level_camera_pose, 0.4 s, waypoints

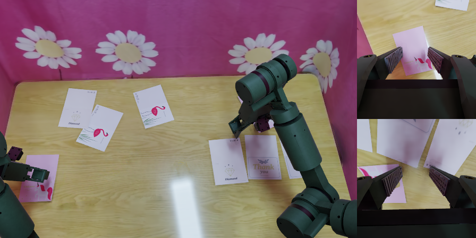R 203 900 428, -4 100 6, -93 -1 -36, 61. L -395 878 290, 6 97 25, 97 0 -24, 59. Camera 929, 0 89 46, 100 0 0
R551725357496600506407499464061 L401719323506597525597500476059

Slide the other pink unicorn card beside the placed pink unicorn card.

R557724367482598505429491430060 L401719323506597525597500476060
